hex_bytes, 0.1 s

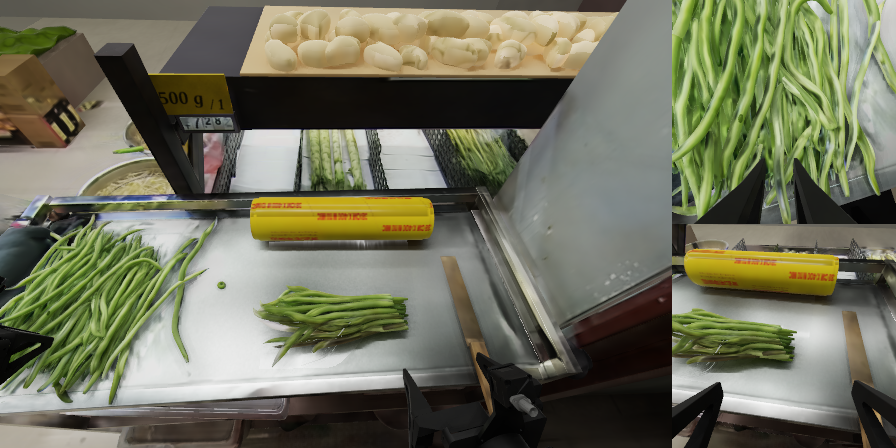R 150 395 77, -17 48 86, 98 0 19, 99. L -426 453 124, 11 87 47, 97 0 -24, 22. Camera 523, 2 79 62, 100 -3 0

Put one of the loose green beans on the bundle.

8008008008008008000007DF7FF827800800800C76
